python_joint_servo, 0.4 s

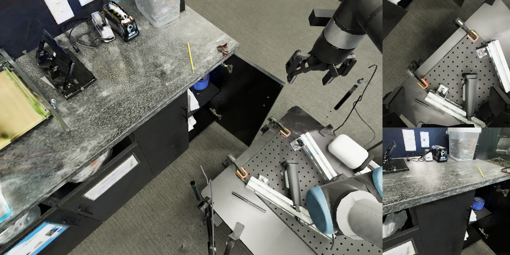R joints -205 -117 115 -90 -89 17, 335 -5 706, 3 0 -100, -67 -74 -2, 85. Camera 225 490 1231, 34 -29 -89, -64 -77 0
arm.servo_j([-3.576, -2.038, 2.008, -1.565, -1.561, 0.302])
arm.gripper.move(0.085)

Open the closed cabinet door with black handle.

arm.servo_j([-3.484, -1.883, 2.022, -1.755, -1.618, 0.304])
